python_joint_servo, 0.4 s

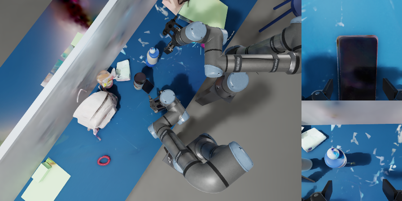R joints -57 -68 -117 -68 79 31, 438 -211 299, 34 0 -94, 0 -100 0, 88. L joints -109 -87 -140 -43 90 -78, 281 45 33, 0 0 -100, 86 -51 0, 87. Camera 268 218 1452, 7 -9 -99, -82 -57 0
right.servo_j([-0.990, -1.186, -2.049, -1.182, 1.384, 0.546])
right.gripper.move(0.088)
left.servo_j([-1.899, -1.515, -2.452, -0.746, 1.569, -1.363])
left.gripper.move(0.087)

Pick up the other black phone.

left.servo_j([-1.898, -1.544, -2.464, -0.704, 1.569, -1.363])
